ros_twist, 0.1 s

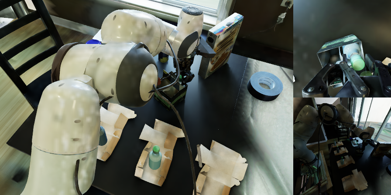R 690 -161 149, -2 -1 -100, -79 -61 2, 44. Camera 0 -175 955, 56 14 -81, 24 -97 0

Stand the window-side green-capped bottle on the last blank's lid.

twist: {linear: {x: -0.006, y: -0.003, z: 0.004}, angular: {x: 0.00, y: 0.00, z: 0.00}}
gripper: {position: 0.005}
